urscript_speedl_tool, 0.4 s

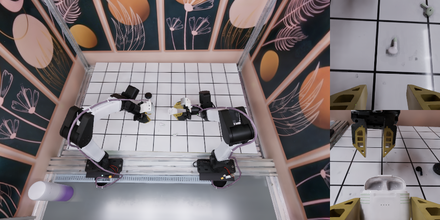R 40 831 464, -97 22 6, 5 -5 100, 45. L -113 865 449, 63 78 -2, 0 -3 -100, 34. Camera 947, -2 87 49, 100 2 0

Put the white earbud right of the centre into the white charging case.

speedl(in_tool([0.001, 0.001, 0.000, 0.00, 0.01, -0.01]), a=5) # right
rq_move(170) # right
speedl(in_tool([0.001, 0.002, 0.046, -0.08, 0.09, 0.10]), a=5) # left
rq_move(159) # left
